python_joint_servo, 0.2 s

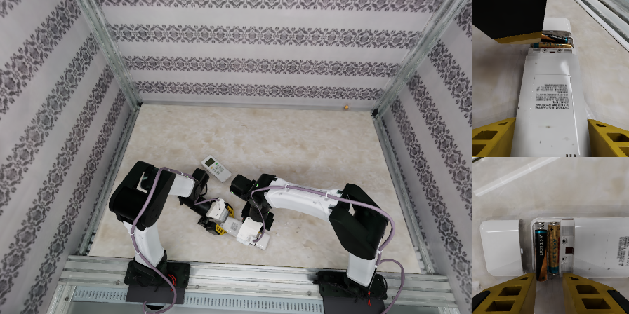R joints 57 112 75 -56 -12 -100, 157 0 38, -19 8 -98, 39 92 0, 21. L joints -20 107 41 -29 58 97, 173 95 12, -33 -78 -54, -92 39 1, 53. Camera -88 45 872, 53 3 -85, 5 -100 -1
right.servo_j([1.003, 1.949, 1.317, -0.982, -0.207, -1.747])
right.gripper.move(0.021)
left.servo_j([-0.347, 1.868, 0.710, -0.511, 1.012, 1.692])
left.gripper.move(0.053)

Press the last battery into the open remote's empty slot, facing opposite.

right.servo_j([0.913, 1.982, 1.356, -1.061, -0.352, -1.857])
right.gripper.move(0.022)
left.servo_j([-0.340, 1.863, 0.700, -0.494, 0.995, 1.670])
left.gripper.move(0.038)
